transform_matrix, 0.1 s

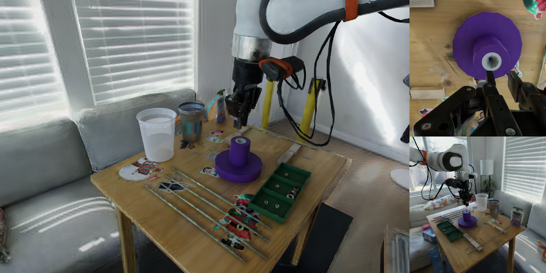R 567 -17 153, 4 0 -100, 20 98 1, 23. Camera 380 534 424, 41 -77 -48, -88 -48 2
matrix: -0.978 0.203 0.041 0.567 0.203 0.979 0.001 -0.017 -0.040 0.009 -0.999 0.153; gripper: 0.023

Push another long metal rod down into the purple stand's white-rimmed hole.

matrix: -0.975 0.221 0.014 0.568 0.220 0.975 -0.006 0.019 -0.015 -0.003 -1.000 0.148
